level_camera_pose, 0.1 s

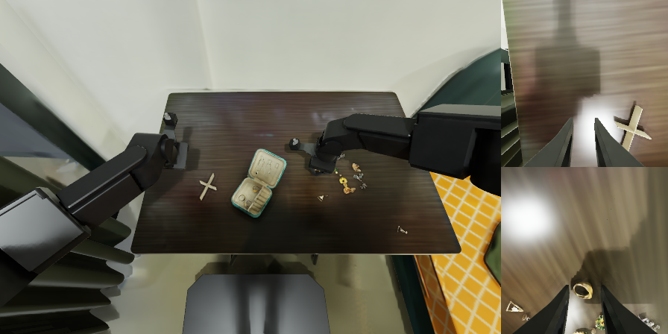R 212 619 348, -1 100 1, 34 0 94, 32. L -208 549 337, 2 93 37, 100 0 -8, 21. Base. Camera 637, 0 87 50, 100 0 0
R553655337499600501534500594032 L448637334502593537600500492021 B500500500

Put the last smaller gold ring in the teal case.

R553656337499600501534500594034 L448637334502593537600500492022
